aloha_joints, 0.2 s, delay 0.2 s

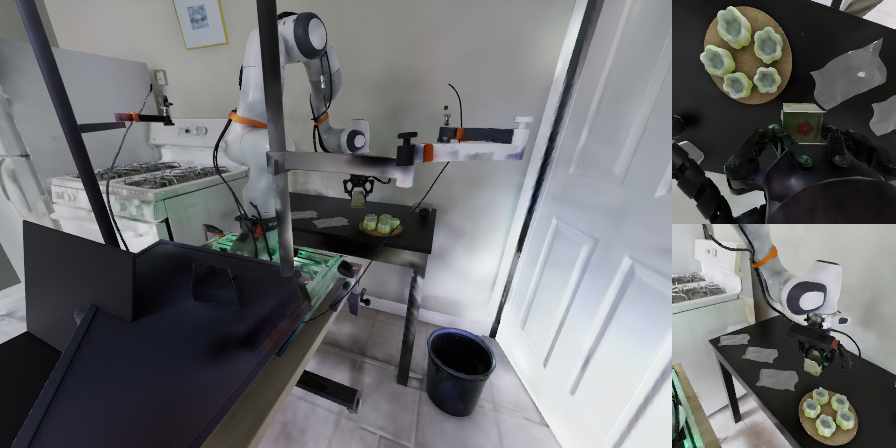R joints -15 14 -2 -135 -3 150 -29, 489 -147 89, -1 -3 -100, -25 97 -3, 58. Camera -618 -512 446, 85 37 -38, 40 -92 0
[-0.256, 0.239, -0.030, -2.365, -0.048, 2.620, -0.506, 0.68]

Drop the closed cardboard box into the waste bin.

[-0.444, 0.242, -0.121, -2.300, 0.058, 2.557, -0.709, 0.21]
